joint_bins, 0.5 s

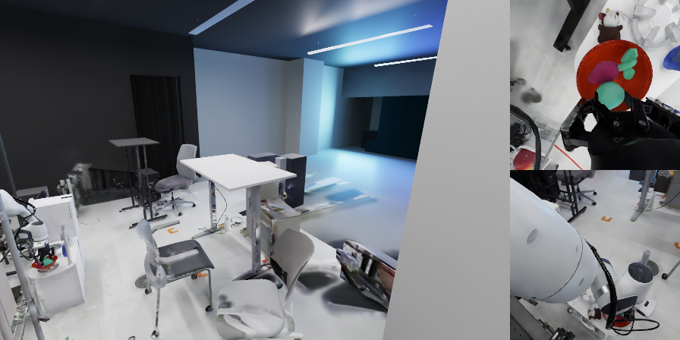R joints -11 81 -8 -76 18 156 20, 601 -208 79, -1 0 -100, 76 65 -1, 59. Camera 1112 -2466 1274, 52 81 -26, 84 -54 0

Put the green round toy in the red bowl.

129 128 127 128 129 128 127 56
